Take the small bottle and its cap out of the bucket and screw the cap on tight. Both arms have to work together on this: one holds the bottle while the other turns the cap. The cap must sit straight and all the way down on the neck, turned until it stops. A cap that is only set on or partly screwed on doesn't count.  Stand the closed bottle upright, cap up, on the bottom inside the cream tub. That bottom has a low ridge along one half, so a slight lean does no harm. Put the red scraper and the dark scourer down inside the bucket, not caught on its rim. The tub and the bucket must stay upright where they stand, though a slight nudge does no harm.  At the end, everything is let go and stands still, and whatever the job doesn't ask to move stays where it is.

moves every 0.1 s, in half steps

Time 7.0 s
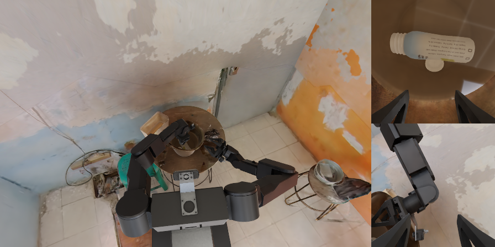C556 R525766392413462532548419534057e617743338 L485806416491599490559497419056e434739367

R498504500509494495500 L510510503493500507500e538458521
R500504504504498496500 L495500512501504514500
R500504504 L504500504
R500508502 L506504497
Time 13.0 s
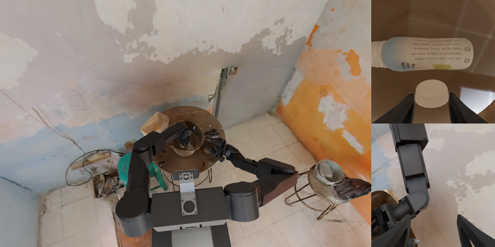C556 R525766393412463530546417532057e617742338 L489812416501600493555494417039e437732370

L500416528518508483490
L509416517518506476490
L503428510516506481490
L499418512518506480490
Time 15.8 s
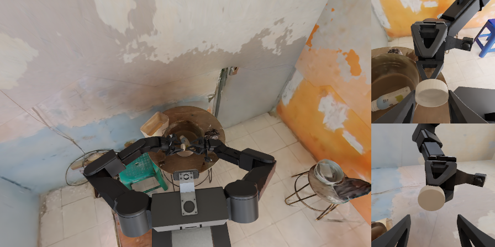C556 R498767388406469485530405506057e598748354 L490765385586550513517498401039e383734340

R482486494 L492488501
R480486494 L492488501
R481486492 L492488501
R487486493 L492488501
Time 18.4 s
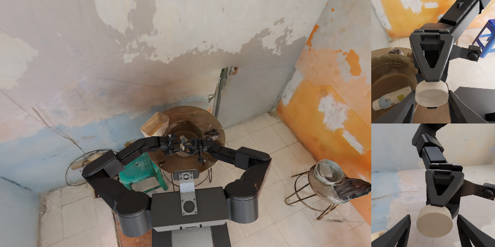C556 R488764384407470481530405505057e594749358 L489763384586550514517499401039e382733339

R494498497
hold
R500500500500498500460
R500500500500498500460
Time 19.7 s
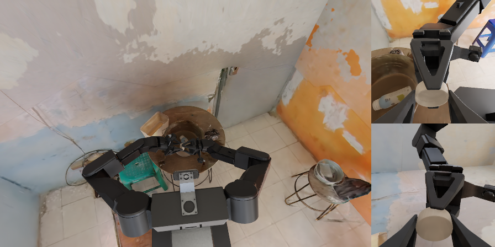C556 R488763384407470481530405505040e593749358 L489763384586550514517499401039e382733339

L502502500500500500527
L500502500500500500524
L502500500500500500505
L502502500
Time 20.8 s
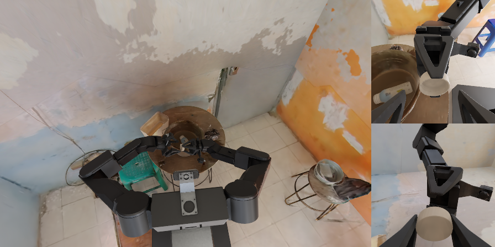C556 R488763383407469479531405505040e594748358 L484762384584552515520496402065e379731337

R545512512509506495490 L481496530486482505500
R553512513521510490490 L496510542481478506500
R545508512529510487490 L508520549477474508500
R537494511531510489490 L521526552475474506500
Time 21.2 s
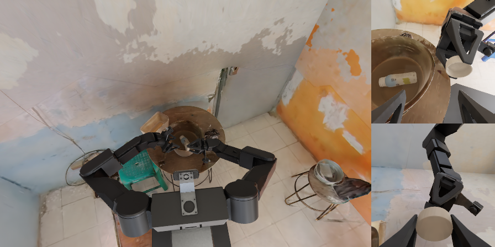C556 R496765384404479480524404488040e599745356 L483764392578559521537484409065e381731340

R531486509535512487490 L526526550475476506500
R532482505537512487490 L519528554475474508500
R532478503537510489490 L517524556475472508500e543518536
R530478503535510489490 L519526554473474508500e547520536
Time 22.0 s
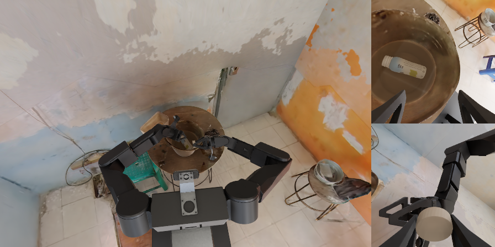C556 R506760386401506490502422438040e612733351 L489774411561576523570462440065e398736353

R528478500535510489490 L521522558475474508500
R528478500537510489490 L517528554475472508500
R528478498537508489490 L514534547477470508500
R528478500535510489490 L513546533479470510500
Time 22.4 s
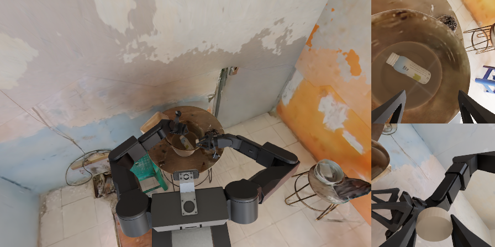C556 R510758387401516500490441420040e617729346 L492780420551583522583459463065e408736360

R528476500537510489490 L512552521481470510500
R528478497537508489490 L513560507485470513500e551532509
R528478498535510489490 L512570497487468513500e552542503
R526482498533510489490 L517578485485470509500
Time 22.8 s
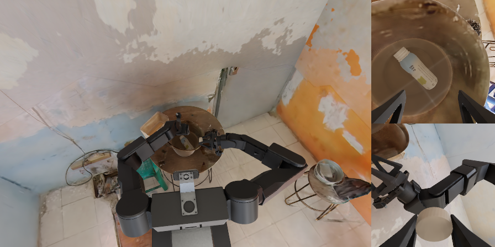C556 R515754388403522513480466408040e622724341 L493790422538589524592464487065e417740362

R523484494529506491490 L515568487487476511500
R517490493523504494490 L509550495491480509500
R516492495521506494490 L509542495493484507500
R516494495519506492490 L505542492493486507500
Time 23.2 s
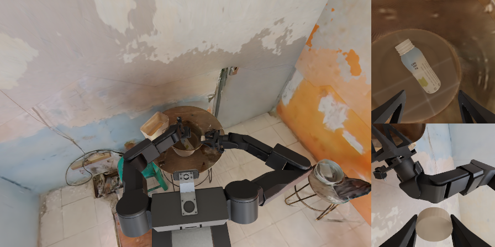C556 R518751389405524522474485405040e625722337 L494798422530592525595469502065e424744362

R517498491515504493490 L507538493493488505500
R513500491512504495490 L507532495495490506500
R513506493506502497490 L504524496496494504500
R515506491510502495490 L505524494496494504500
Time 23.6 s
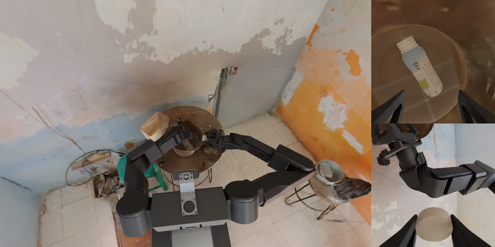C556 R520749389407524526472495404040e627720335 L494802421526593525596472508065e427746362

R518504496517506491490 L505524494496492504500
R519502492515506493490 L509526493496494504500
R513502491512504495490 L507518495
R511506491509504495490 L502514496
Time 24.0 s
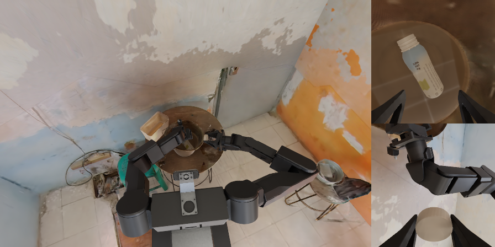C556 R522748390409525532469507405040e628719333 L495804421524594524596473511065e428747362

R509506491 L500512498
R509508491 L500512496
R507510495 L502512496
R507510495 L502512496
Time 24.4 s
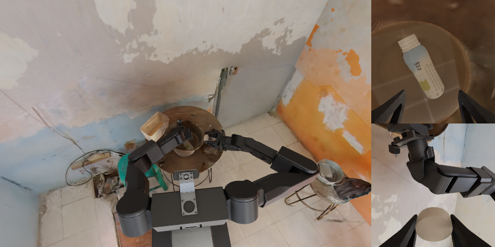C556 R522748389409525533468509406040e629718332 L494804421524594524596473512065e428747362

R507510495 L504510496
R507510495 L502504498
R504508496
R502504498
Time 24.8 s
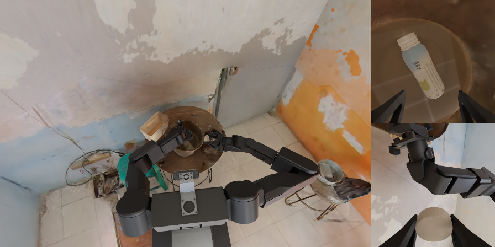C556 R523749389409526533468508406040e629718332 L495805421523594523596474512065e429747362

hold
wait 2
L500506500500494500500
L500510500500490500500
L506524497496480498500
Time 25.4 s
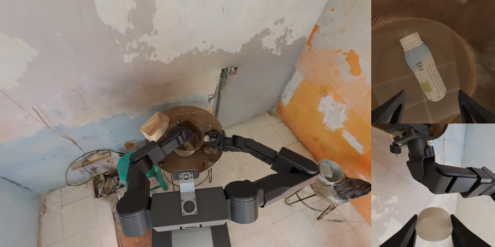C556 R523749388409526533468508406040e629719331 L494807421521595525595475518065e431749361

L506530501496470498500
L508536499496466496500
L506538499496466496500
L502540498494466495500
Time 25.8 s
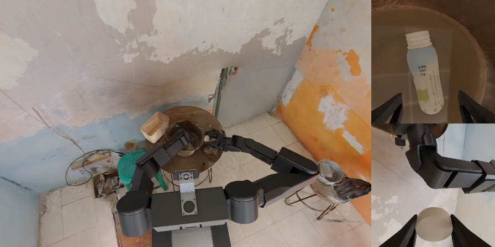C556 R523749388409526533468508406040e629719331 L495814421515595528588474540065e438756358

L502540500494468497500
L504540502496478498500
L504538500496488498500
L496534502496492498500
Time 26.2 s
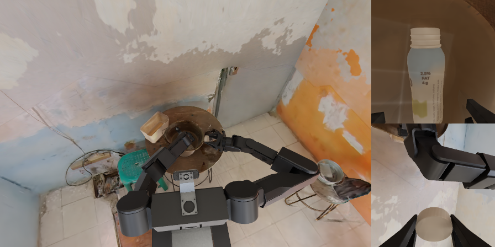C556 R523749388409526533468508406040e629719331 L496821422512595529582474551065e444760356

L494526503
L498520502
L502518500
L504518500
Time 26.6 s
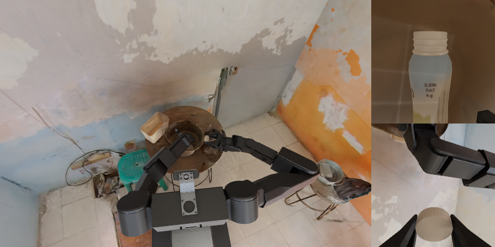C556 R523749388409526533468508406040e629719331 L496825423512595529581474552065e446761355

L502516500
L500514500
L500514500
L502510500
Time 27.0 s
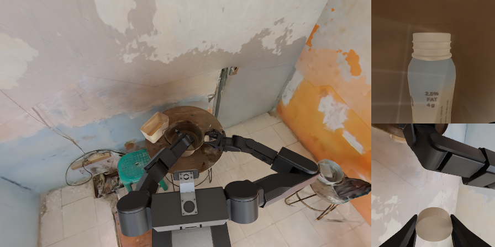C556 R523749388409526533468508406040e629719331 L495827423512595529581474553065e447761355

L502506498
L502500498500500498460
L504500498500500498460
L504500500500500498460
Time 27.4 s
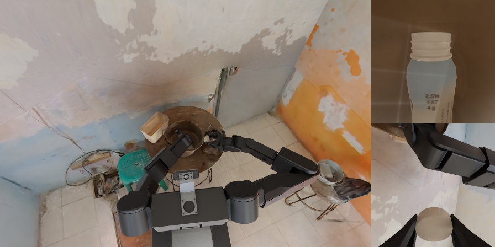C556 R523749388409526533468508406040e629719331 L495828423512595528581474553044e447761355

L502500498500500498460
L502498498500500500460
L502500500500500500460
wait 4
L502490498
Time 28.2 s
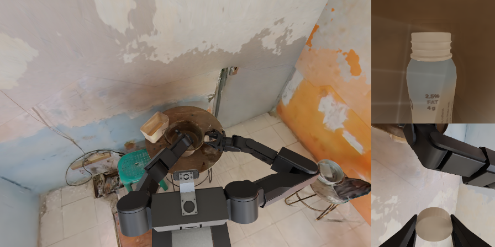C556 R523749388409526533468508406040e629719331 L496828423512595528581474553044e447761355

L500480498
L498462500504506500490
L496446504506512501490
L495434508512522505490
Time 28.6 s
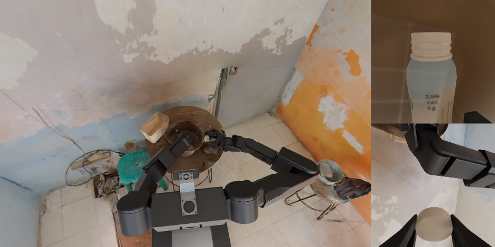C556 R523749388409526533468508406040e629719331 L496823420513595527583475550044e444760355

L493430509515528507490
L487430513519534510490
L477434514519534512490
L471432515521534512490
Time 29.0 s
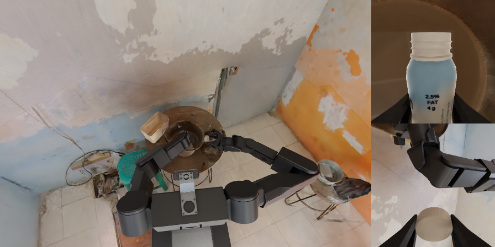C556 R523749388409526533468508406040e629719331 L496812420515594532593476527044e436755359

L475426514521536512490
L477418512519536512490
L477412512519534512490
L479436512515520507490
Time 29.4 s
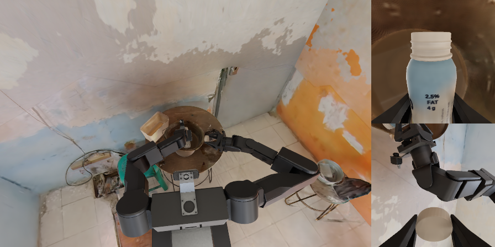C556 R523749388409526533468508406040e629719331 L495800420518591537598480503044e427746362

L479440508513520507490
L480432502513530511490
L475440510513522509490
L471436515517520510490e460460502
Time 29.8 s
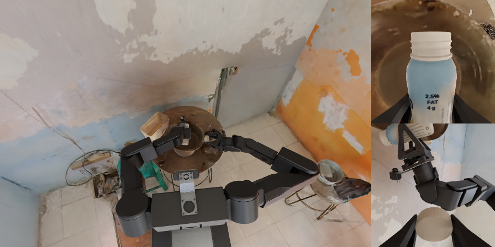C556 R523749388409526533468508406040e629719331 L494788420520589541597485483044e421737364

L478440502515530511490
L476450494513534509490
L468452501519532512490
L466468497517530512490
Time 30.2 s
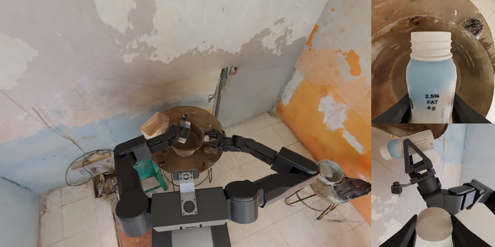C556 R523749388409526533468508406040e629719331 L493781419525587543592492461044e414732364

L471478491515534511490
L468476493517532512490
Re500490504 L466474495517530512490
Re500490504 L468476493517532512490
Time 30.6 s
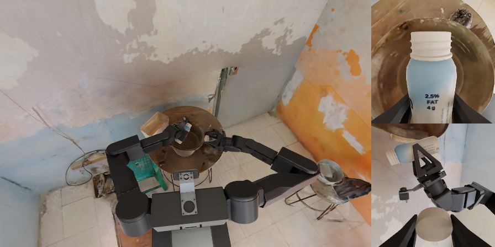C556 R523750388409525533468508406040e629718331 L491777415533584544577504436044e406726362

L470478493517532514490
R500490504 L468478493517532514490
R500492504 L468476495517532512490e461474483
R500496502 L466476495517530512490e462476481
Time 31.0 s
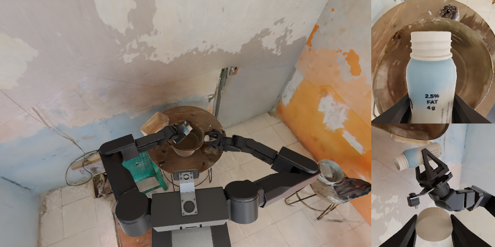C556 R523749389409525533468509406040e629718332 L489775412538582543556517419044e401721360

L468478495515530509490
L470474495517532512490
L468474497517530512490
L468478495515530511490
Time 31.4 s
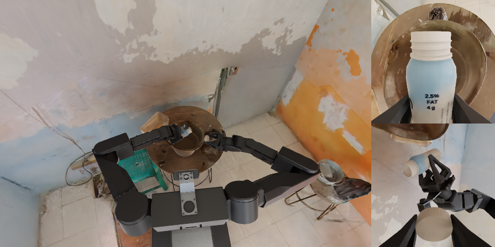C556 R523749389409526533468509406040e629717332 L487772409545580540532528409044e397715358

L468480495517530512490
R490502503 L468478497517530512490
R479506508 L466480495515530511490
R455512514 L468478497517530512490e477474486
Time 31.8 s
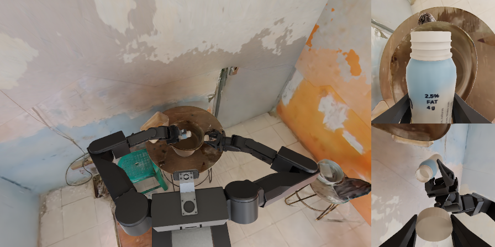C556 R521750390410526534467509406040e628719334 L485769406550579536505539408044e394710357

R430518520 L466480499517528514490e479476486
R426518522 L472480502511520509490
R442516523 L473478508512512505490
R458516522 L475482510510510505490
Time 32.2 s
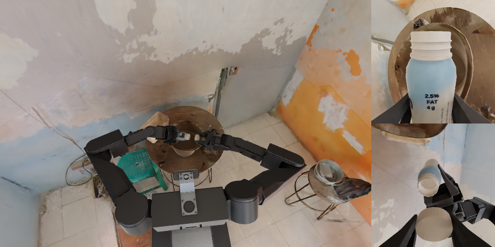C556 R509752392409525533468508406040e621726343 L484767404553579533487545412044e392707356

R468514519e475508534 L473490506506506505490
R473512516e477502530 L475488512508502505490
R477510514 L477492508506502505490
R477510512 L477492510
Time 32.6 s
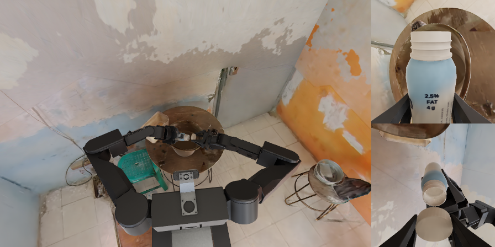C556 R504754395409525533468508406040e617727347 L483766403553579532482547413044e392706356

R479510510 L477492510
R481508510 L477492510504500504490
R487508509 L477492510
R485508509e486494519 L479492512
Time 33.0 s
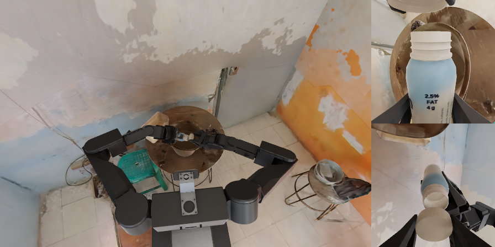C556 R501755396409525533468508406040e615728349 L482765403553579532481547414044e391705356

R483508511e484494521 L483494509
R485506507 L492498503
R491506505 L496498502
R498506504 L498500502
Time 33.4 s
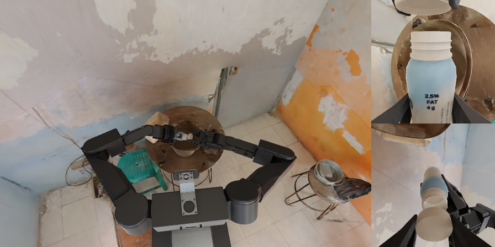C556 R500756396409526533468509406040e614727351 L481765404552579532481548414044e391704355

R498506504
R498506504
R498504504
R496504502
R496504500
hold
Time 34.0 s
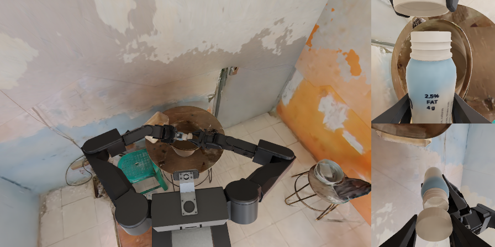C556 R500756397409525533468509406040e613727352 L481765404552579533481548414044e391704355

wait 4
R498504500
R494510499
R488514499
R486516499
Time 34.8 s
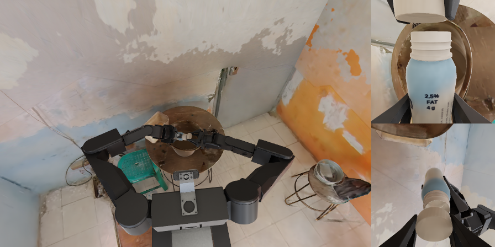C556 R498756397409525533468509406040e612728353 L481765404552579533481548414044e391704355

R490516497
R492514499e491492511
R492512501e491488515
R488506503
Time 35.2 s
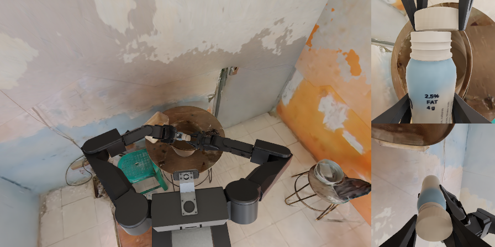C556 R497760397409526533468508406040e610728355 L480765404551579533481548414044e391704355

R485492509
R485496507 L504498498
R490496503 L504496498
R498498504e497488508 L504496498
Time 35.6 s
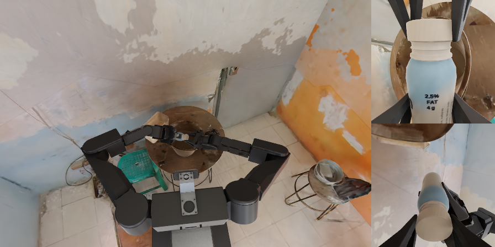C556 R494760398409525533468508406040e608729356 L480766404551580532481547414044e391704355

R502496502e499486506 L504496500
R502496502 L504496500
R502496500 L504496498
R502496500 L504498498
R502496500 L504498500
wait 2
R500498500461512515508
